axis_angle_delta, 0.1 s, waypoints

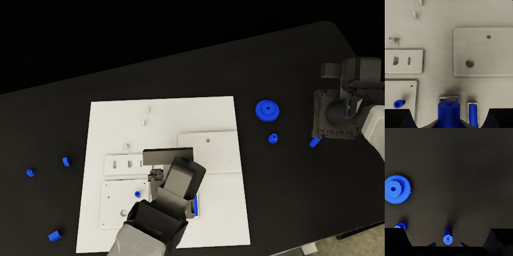R 369 -388 73, 39 -15 -91, -36 -93 0, 37. L 320 -13 53, 53 -14 -84, -24 -97 0, 30. Camera 146 -5 777, 42 -12 -90, -29 -96 0

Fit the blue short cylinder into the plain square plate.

right position: 0.3 -0.1 -3.0; rotation: 0.36 0.93 -0.05 1.8; gripper: 3.6
left position: 0.1 -0.1 -0.6; rotation: -0.54 0.80 -0.26 1.0; gripper: 1.8
